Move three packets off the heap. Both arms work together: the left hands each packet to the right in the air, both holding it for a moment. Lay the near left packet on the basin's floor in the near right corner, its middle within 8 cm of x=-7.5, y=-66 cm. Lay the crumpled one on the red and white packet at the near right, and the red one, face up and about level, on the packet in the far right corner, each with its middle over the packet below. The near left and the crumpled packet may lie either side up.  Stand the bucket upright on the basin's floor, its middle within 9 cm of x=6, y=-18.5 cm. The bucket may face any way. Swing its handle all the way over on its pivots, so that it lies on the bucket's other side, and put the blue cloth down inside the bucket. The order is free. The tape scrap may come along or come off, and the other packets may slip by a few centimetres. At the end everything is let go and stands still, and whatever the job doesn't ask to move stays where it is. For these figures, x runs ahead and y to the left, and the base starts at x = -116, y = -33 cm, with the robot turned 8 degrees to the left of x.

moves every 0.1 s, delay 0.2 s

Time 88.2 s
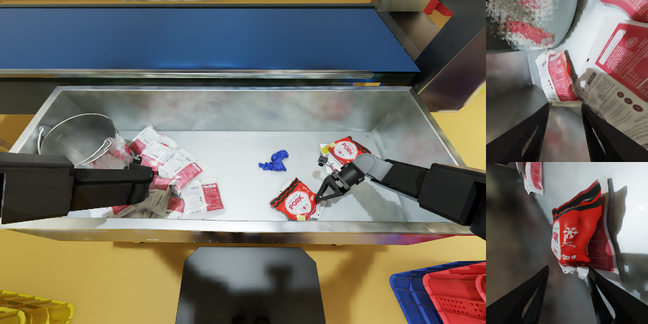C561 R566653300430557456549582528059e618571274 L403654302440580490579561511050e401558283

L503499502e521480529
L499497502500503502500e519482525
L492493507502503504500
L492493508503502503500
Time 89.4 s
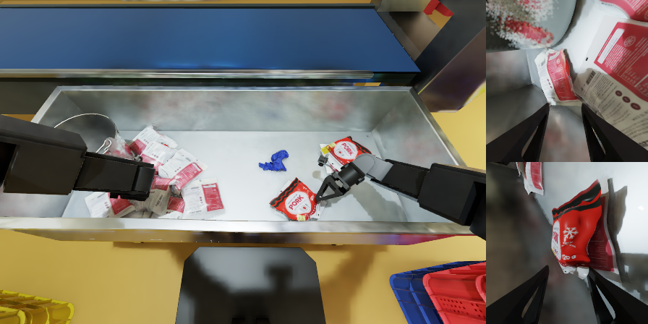C561 R566653300430557456549582528059e618571274 L403654303439579493578561509050e408551292

hold
hold
hold
R509496506 L506503493500497502500
R518493512 L512506487499493504500
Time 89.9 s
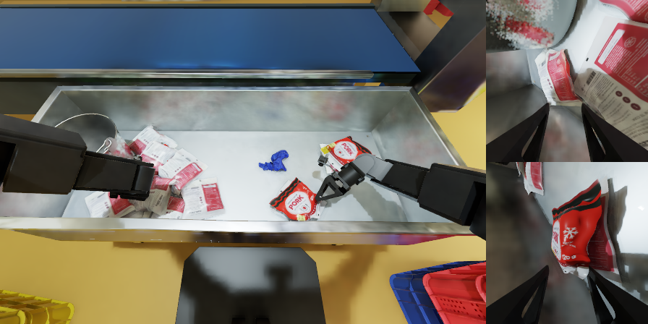C561 R566653300430557456549582528059e618571274 L403654303439579493578561509050e408551292

R523491517503501500500 L520512485498492503500
R523488520505501500500 L520515482498493503500
R517481514509500503500 L506514487499495502500
R515474514513501504500 L496515490499497501500
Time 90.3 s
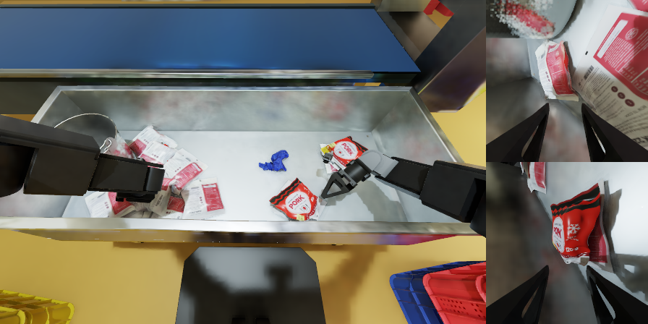C561 R571650302430555455545584531059e619569275 L408656299435575486573566516050e412556293

R514469509516499504500 L488512493
R506466508517497507500 L488512493
R494465510517496508531 L488509494
R490468512518497507530 L487508493
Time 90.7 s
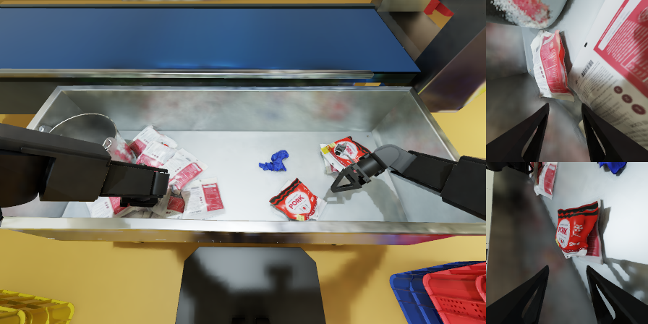C561 R575640306426557465539579548059e625564272 L406660297435574485572567517050e413560291

R483468515518497508519 L486506492e491506489
R480471517518497508500 L484505491e489505488
R475473517518497508500 L483505487499497500500
R472474517517498508500 L483504490
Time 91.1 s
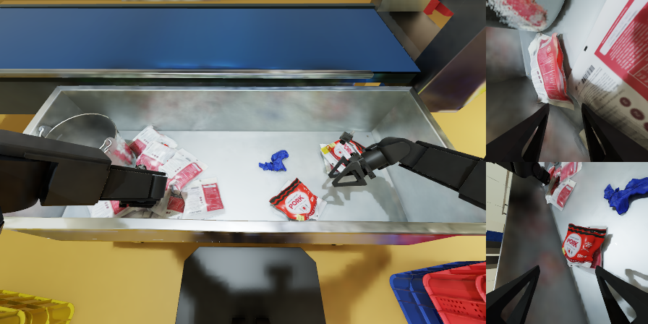C561 R570632309422557474530570565088e629560269 L404662298434574487572567517050e412562290

R480483510510498505500 L488502493
R480485508509498505500 L487502492
R474484512513497506500 L485502492
R475484510510497507500 L486501491
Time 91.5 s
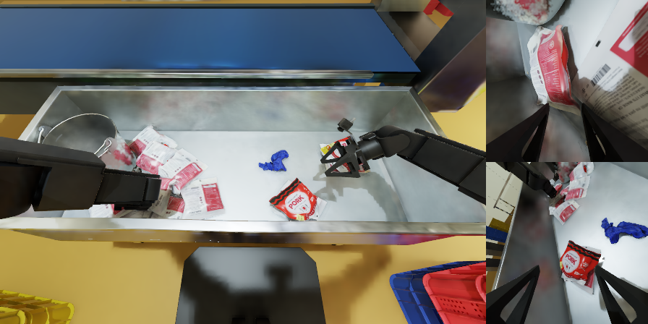C561 R563624315419556484524557579088e630560268 L400664296435575485573566517050e410562288

R474485509510497507500 L489500492
R477488510511498505500 L493500494
R475485511510499506500 L494500494
R482490506506499504500 L494500494
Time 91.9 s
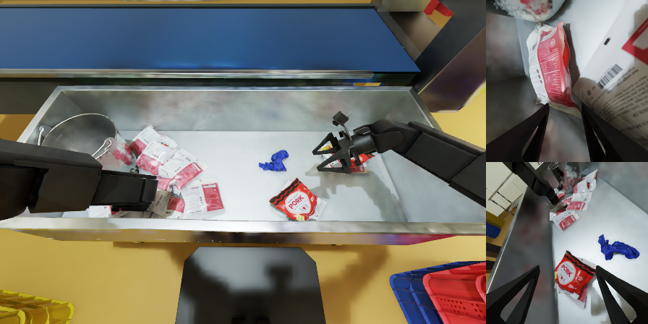C561 R555618320415552490517544588088e628563268 L398664295435575485573566517050e409562287

R486494504504499503500 L494500494499499501460
R488496505505499503500 L495500495499499501460e495503493
R485494506505499504500 L495499498500500501464e495502493
R486495505504499503500 L498500496500498499483
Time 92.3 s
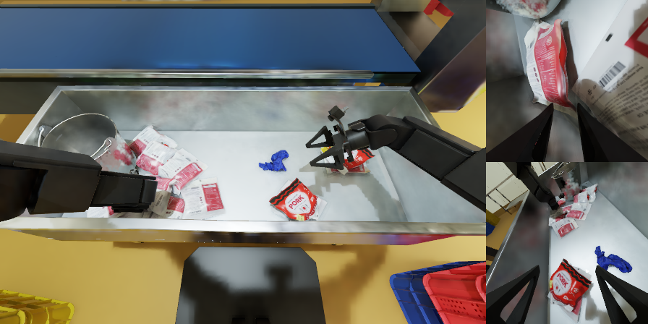C561 R550615322414550493513537592089e626565268 L397664295434574485572568517019e409563286

R489496504504499502500 L500499498499500500485
R490495504504500502500 L500499499499500500487
R489495504503500503500 L501499500499500500488
R489496503503499503500 L501499500500500500488
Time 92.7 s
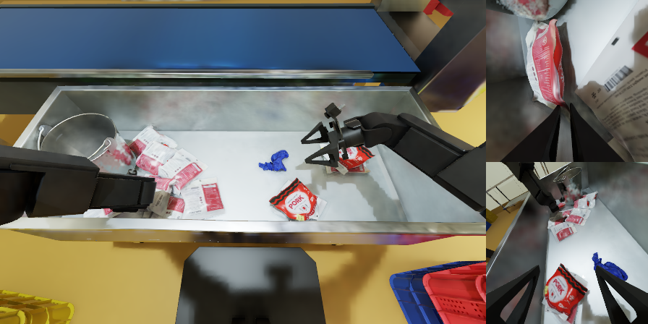C561 R547614324413548494511533594089e625567269 L396664295434574485572567518014e408563285

R490498503503499502500
R494499503
R497500502
R498501502 L501500498
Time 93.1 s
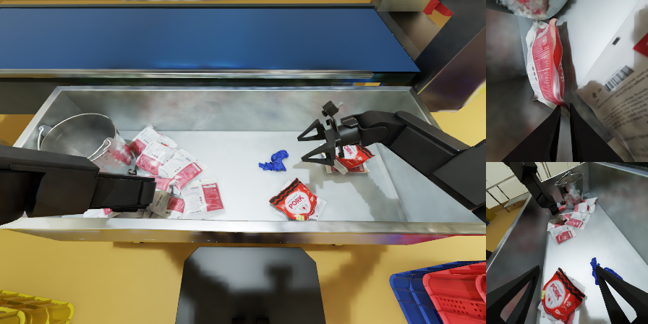C561 R544613324412546495509529595089e624568269 L396664295434574485572567518013e408563285

R497500502 L501500498
R497500502 L501500498
R497500500
hold
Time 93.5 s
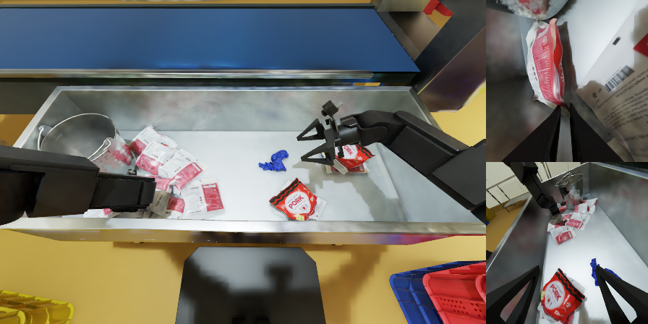C561 R543612324411546495509529595089e623569269 L396664295434574485572567518013e408563285

hold
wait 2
R488493507506499503500 L505492501
R475487513512498505500 L510484502
R475485511509498507500 L512485505
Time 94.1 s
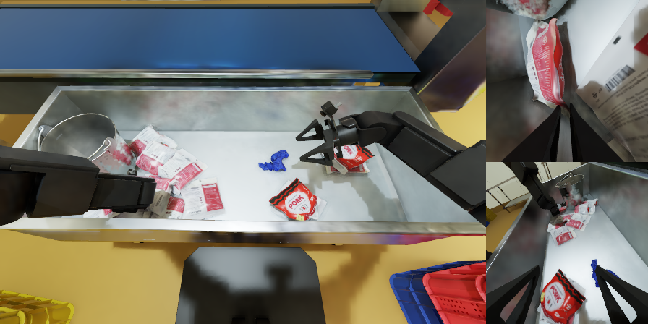C561 R543613325411546495509527596089e622570269 L396664294434574485571568518013e407563285

R475487509510498506500 L516483505500501496490
R475490512513498505500 L520478508501502496491
R479488507508499506500 L519483506500502496491
R475494503506499505500 L521480508501502493492
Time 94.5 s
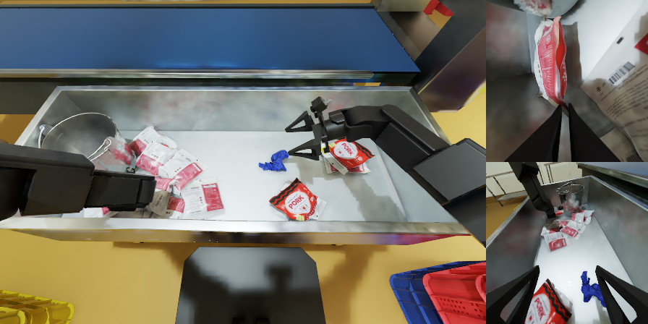C561 R534610330409542500505511599089e616575271 L397659294433573484570569519010e406560286

R475503501508498504500 L520472510502502492493
R479501500504498504500 L522462512503502489493
R488497499500499503500e497499504 L522459515504502487494
R502498502e506492502 L520471513503502490494
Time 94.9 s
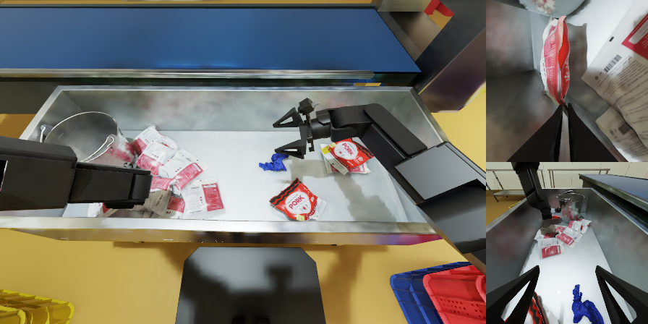C561 R524610331407536502502500600089e610581272 L401651294438577484574564519008e402554286

R506501499 L520470513503502490495
R509499501 L520466515504503489495
R509499502 L517469515505502491495
R505498502 L512468514505502493496
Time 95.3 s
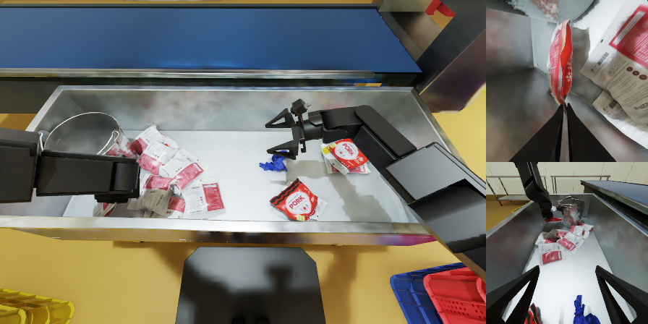C561 R521609331406533501501501600089e607582273 L405641295448584484582554520006e396544284

R501498501 L515465514504504491496
L512468515504504493497
L511468515504506494497
L514466512503509493497
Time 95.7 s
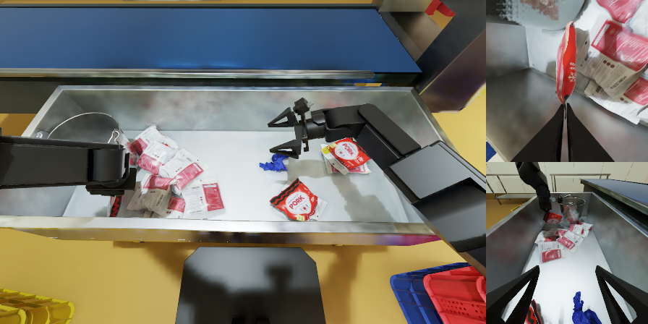C561 R522609331406534501502501600089e609581273 L410631298458590488588544519004e391534281

Re505494502 L509469513505507495497e491479492
Re505493502 L511468515505509496497e493479493
L517467512502513494497
L514471511502510496498
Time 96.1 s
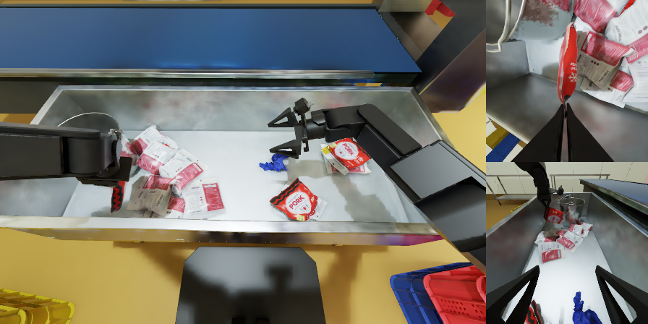C561 R523609332406535501502501600089e609580273 L414621300465593493593536510004e388525279

R499498499 L513468517505511496498
R499498499 L517468514503516495498e494482491
L522464516503519494498e493482489
L524469516503518493498
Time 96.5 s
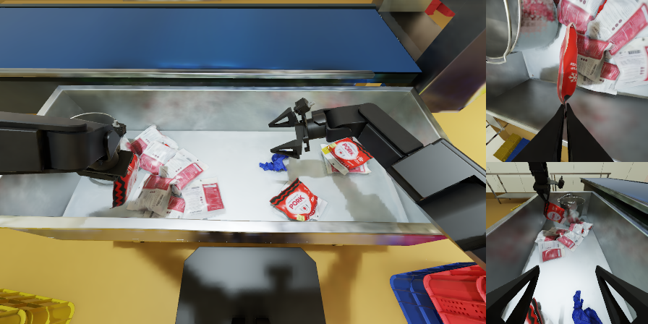C561 R523609332406535501501500600089e610579274 L419613302470595496595530494004e387519278

L526474518503519494498
L525478521504519494498
L526485521504519495498e500500501
L527488522504519495498e502505503
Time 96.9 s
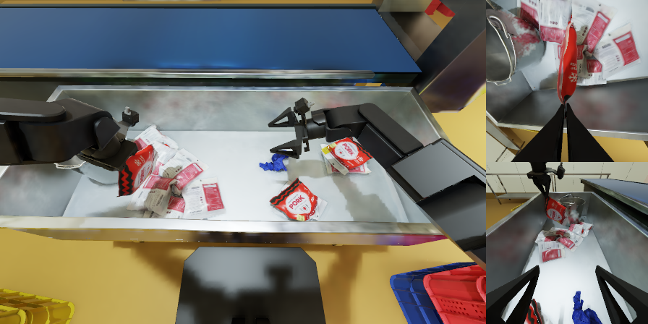C561 R523609331406535501501500600089e610579274 L429605306480598503592520466004e385515275

L531492523503517492498
L527494522502517494498
L528493526503518495498
L528493525503518495498
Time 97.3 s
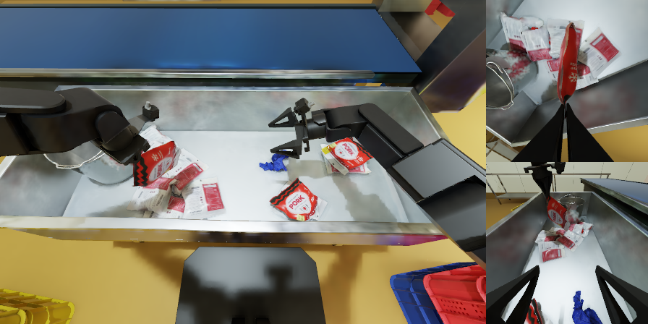C561 R523609331406535501501500600089e610579273 L439603310490599507580512441003e386516276

L529492526504518494498e510500513
L527490528504517494498e510500513
L528491528504517493498
L528495524503517494498
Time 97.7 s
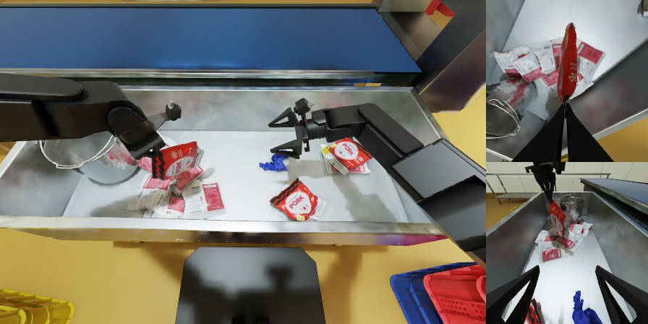C561 R523609331406535501501501600089e610579273 L449603315499600507564506424003e389516281

L528493525503517495498
L529492526503518495498
L529491527504518494498
L529491527504517494498
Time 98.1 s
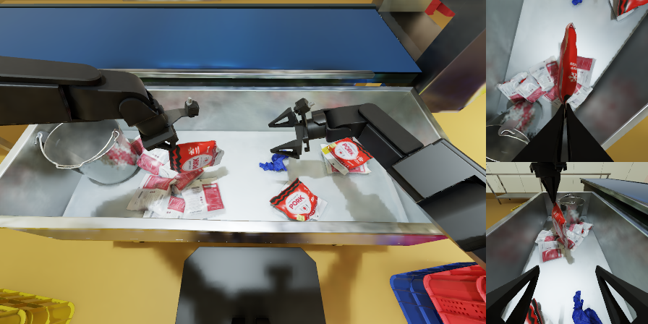C561 R523609331406535501501500600089e610579273 L459604319509599505542500409003e394517286

L526490527503515494498
L524490525503513495498
L519489524504510496498
L512488520504505498498
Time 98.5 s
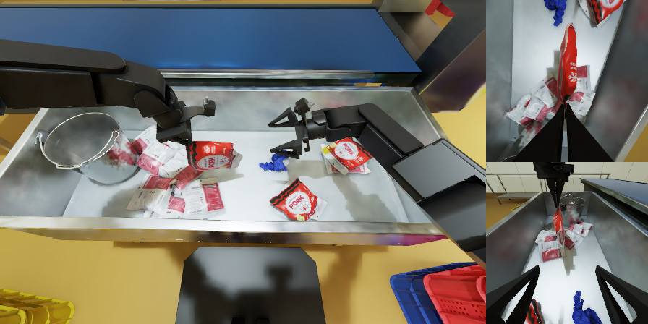C561 R523609331406535501501500600089e610579273 L469605323518598500518496402003e401517293

L512488518504504498498
Re503495502 L514488516504506497498
Re503495502 L515487517504506497498
L514487516504505497498
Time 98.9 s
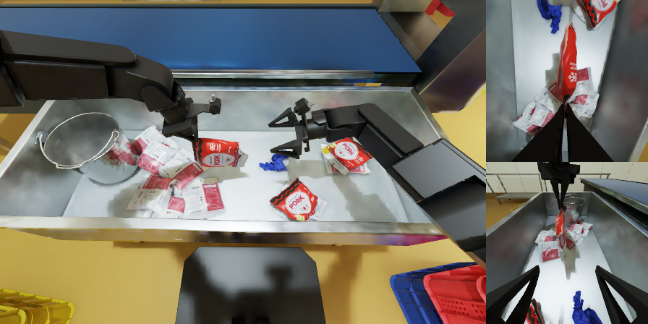C561 R523609331406534501502501600089e610579273 L472605326521598498509496400003e404517296

R500497503 L512488516504504497498
R499497503 L513488515503504497498
R499498502 L514488515503505498498
L511488514504503498498
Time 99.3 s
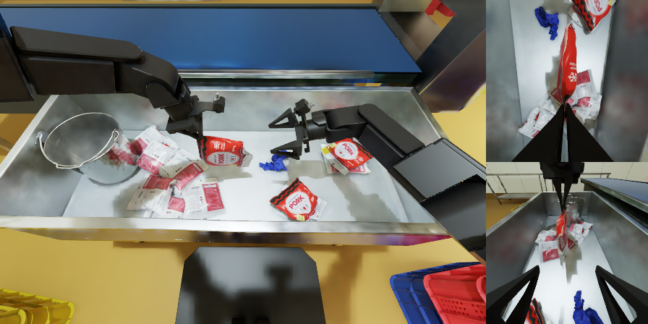C561 R523609331406535501502501600089e611578274 L475605328524597496501496400003e407518298

L508488512504501498498
L506488510503500499498
L505488510503500499498
L505488510503500499498
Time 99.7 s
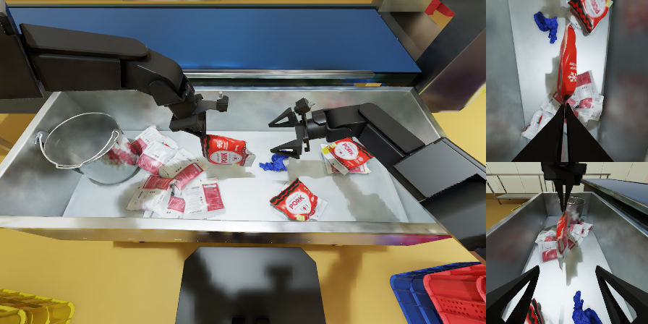C561 R523609331406534501502501600089e611578274 L477605329524597496498497400003e409518299

L505488510503500499498
L505490508503501499498
L505493505
L502496502
L500498501
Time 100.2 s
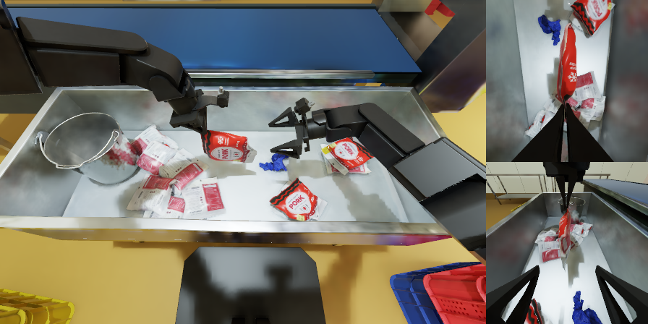C561 R523609331406534501502500600089e610578274 L478603331525597498498499400003e409516300

L500498501
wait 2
R489504499
R478509498
R470512496
R465513494499499502500
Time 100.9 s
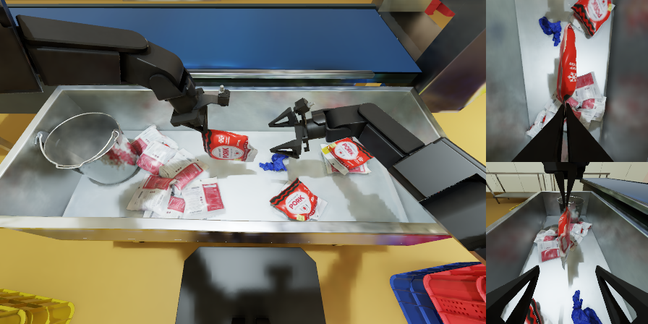C561 R521610332407536503503499600089e609579275 L478603332525597499498499400003e409516300

R471516494
R477516494
R481513495
R487508496
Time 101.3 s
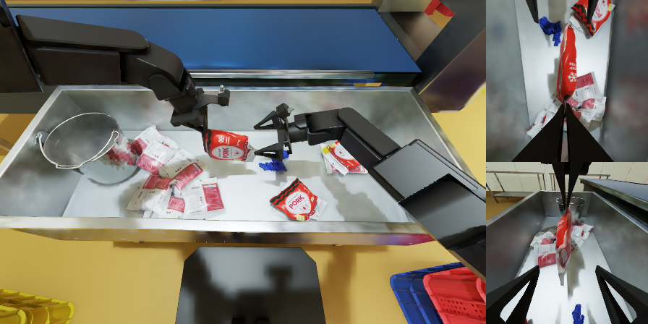C561 R511613332406534502502498600089e603582276 L478603332525597499498499400003e409516300

R489508495
R489509495
R487509494
R488508494
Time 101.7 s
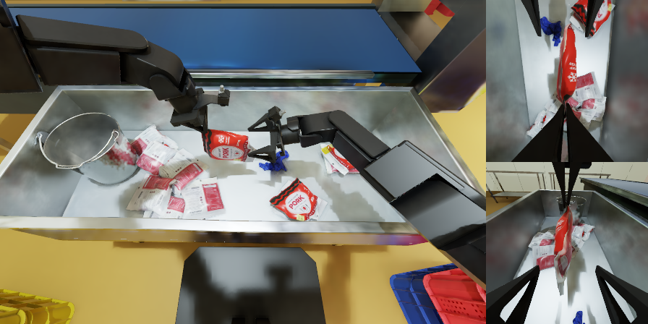C561 R507615332406534503502498600089e600583277 L478603332525597499498499400003e409516300

R490507496
R491508496
R489508495
R491506495
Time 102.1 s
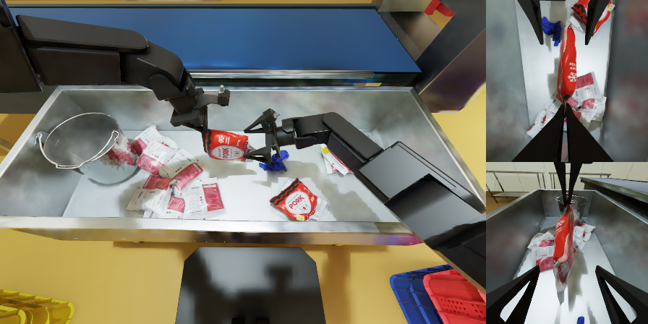C561 R504617332406534502502499600089e598584277 L478603332525597499498499400003e409516300

R494505495
R497505496
R497505496499501500460
R497505496499501500460
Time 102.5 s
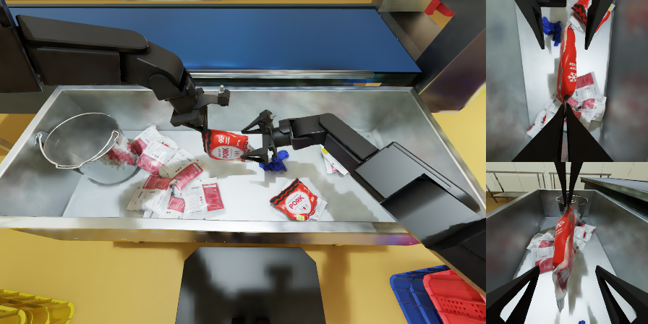C561 R502617332406534502502499600089e596585278 L478603332525597499498499400003e409516300

R497502495499500501460
R497498499500500501460
R499498501500500500460
R500498501500500500475
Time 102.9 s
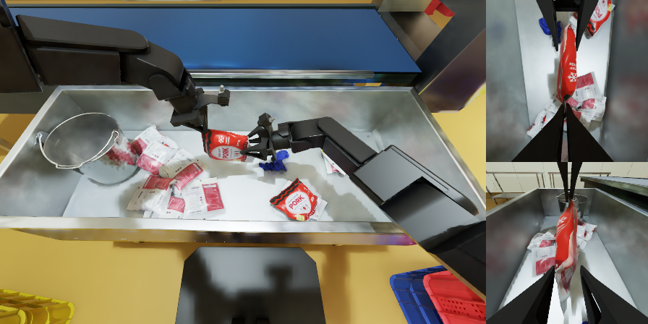C561 R502619330406534503503500600032e596586277 L478603332525597499498499400003e409516300

R500498502500500500485
R500498501500500500485
R500499501500500500485
hold
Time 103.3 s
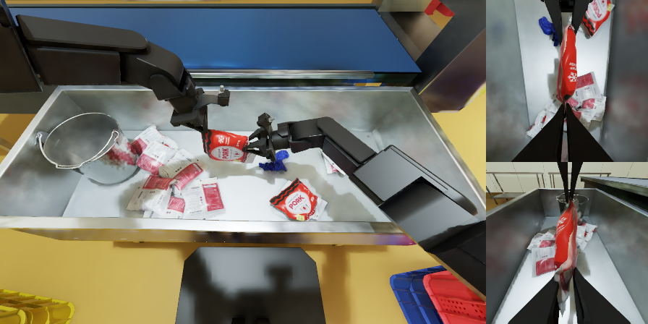C561 R501619330406534502503500600016e596586277 L478603331525597499497499400003e409516300

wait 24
L500499500500500500540
L500499500500500500540
R500497500 L500499500500500500538
R499496499 L500500499500500500518
R499496499 L500500499500500500506
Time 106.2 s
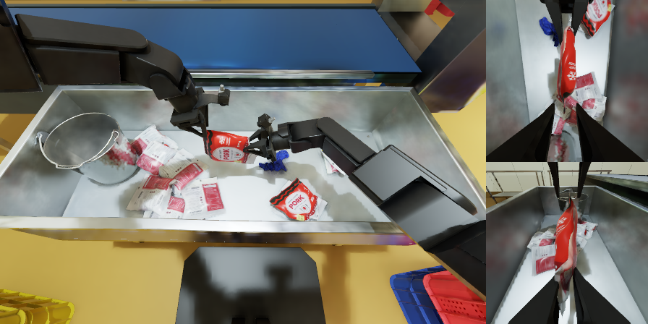C561 R502621331406535502503501600016e596586277 L478602332525597499497499400039e409516300

R499496499
R499496499
R499497499
R513493499 L498496500
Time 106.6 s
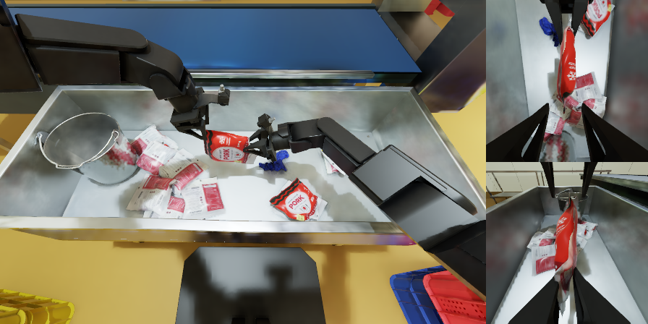C561 R502620331406535502503501600016e596586277 L478602332525597499497499400050e409516300

R528489499 L496491500
R537490499499505497490 L494480501
R543495502498511492490 L492472501
R537497496497513491490 L480478498503499501490
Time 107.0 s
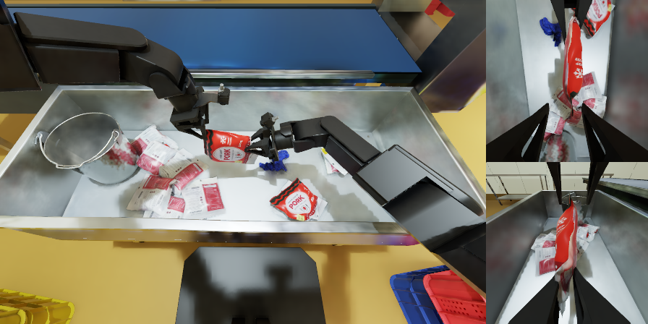C561 R507617330407536502503501600016e600585274 L478600332525597499497499400050e408515299

R531499489495513490490 L470489494505498502490
R530497489495514490490 L463499488505497503495
R532495491496514490490 L463500487505498502500
R531494491497514490490 L463500486506498502500
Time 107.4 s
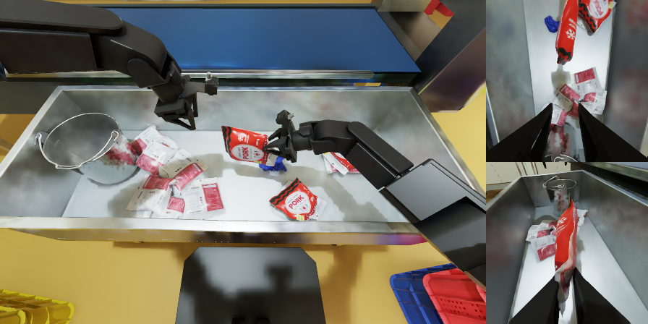C561 R518617329414549516521506598016e609585266 L470594332524597504499505400039e403511294

R531496491497514490490 L462500487506498502500
R530496490496514490490 L463500485505498502500
R531496490495515489490 L463501486505498502500
R531494491496514490490 L464501486505498502500
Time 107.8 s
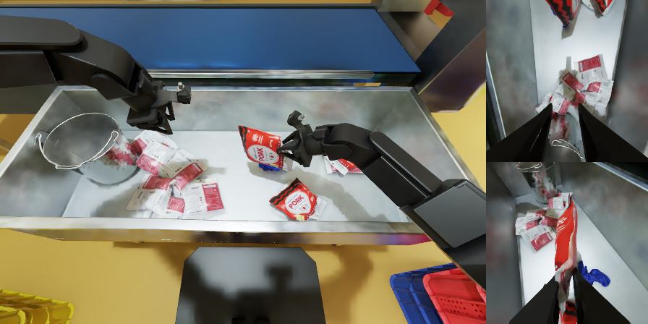C561 R530617327428563529542507590016e616585256 L456595329520597515501515401040e392511283

R530494490496514490490 L463501486505497503500
R532496491495515489490 L463501486506498503500
R531496491496514489490 L464501485505498502500
R531497492496514488490 L464502485505497502500
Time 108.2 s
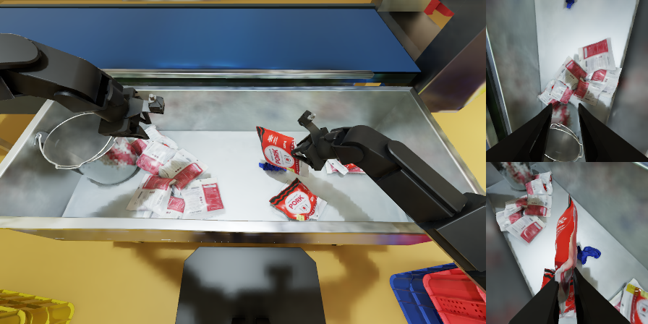C561 R542617323448577538564506576016e621585249 L439595326515595526502526403040e382511270

R532497492496514488490e503501486 L464502486505497502500
R531497492496514489490e503500488 L464503484505497502500
R531497492495515489490 L463504484505497502500
R529497491495514488490 L464504483504497502500
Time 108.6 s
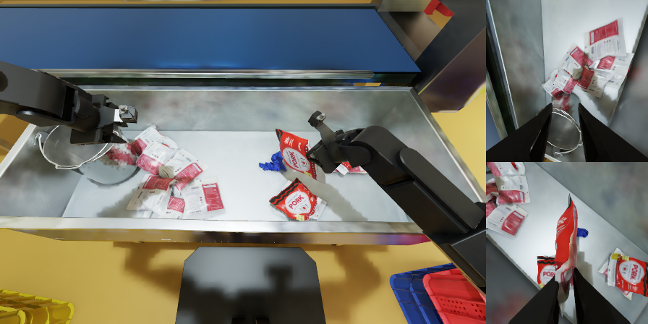C561 R552617321468586541577499564015e622585245 L427595323511593535504535406040e377511259

R530497492496514489490 L463504484504497502500
R530498491495515489490e509489503 L464505484505497502500
R531500491495515488490e511486506 L462506483505497503500
R532501491494512486490 L464508481503497502500
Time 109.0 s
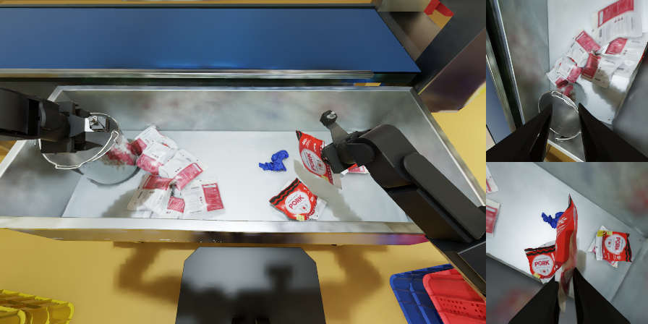C561 R565616318493592539590490542015e622584245 L411594321506588546504546411040e372511244

R531499493495514488490 L464507482504497502500
R532501494495515488490 L461506484504496502500
R538502493494512484490 L459507482504495502500
R539504493494512484490 L457508485504495503500
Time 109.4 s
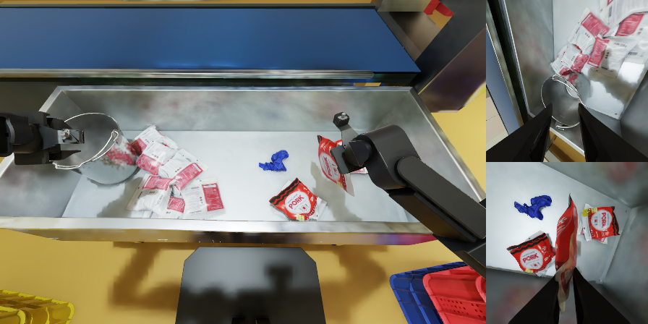C561 R574617315511594532595480525015e626578250 L400595317504585553503553415040e371511235

R537509490493513485490 L459509483503495503500
R539511490493514485490e497454540 L461509485503496503500
R544511493493515484490 L463510485503496502500
R545511494494515484490 L469514487502496502500
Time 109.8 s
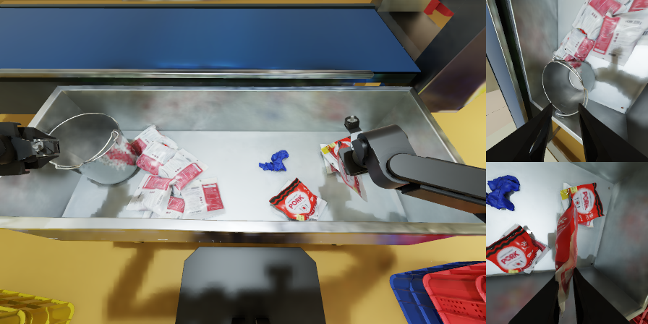C561 R584618312531593520594467510015e631556269 L387596314500579561504561421040e370511226

R544513493494517485490 L475517488500496502500
R541513494494516485490 L482520491499497501500
R537513496494515486490 L486520494
R533514497495515487490 L491523496498499501500
